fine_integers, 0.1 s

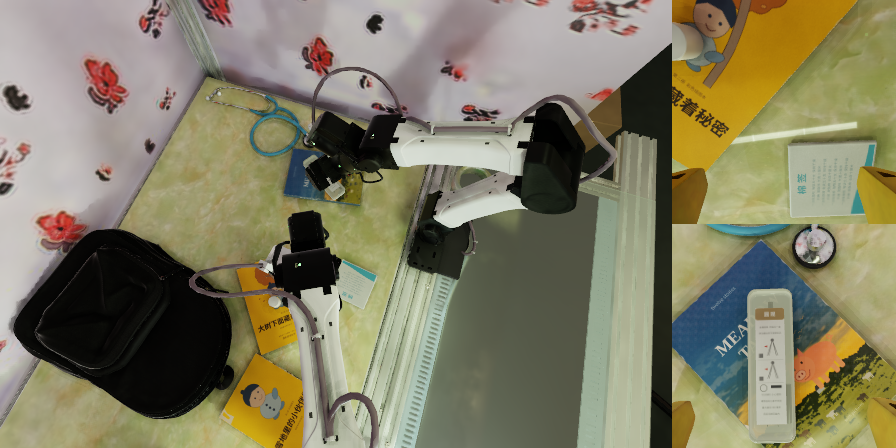R 280 -357 108, 42 -26 -87, -53 -85 0, 87. L 226 -80 101, 10 -3 -99, -12 -99 2, 76. Camera 148 -12 766, 11 -30 -95, -94 -33 0
27992,-35681,10812,27939,-8115,7444,8722,22632,-8032,10129,31053,-1906,1575,7584

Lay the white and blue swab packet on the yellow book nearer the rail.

25490,-35129,11841,27971,-8048,7218,9300,16585,-10024,7883,31465,-1081,-107,8984
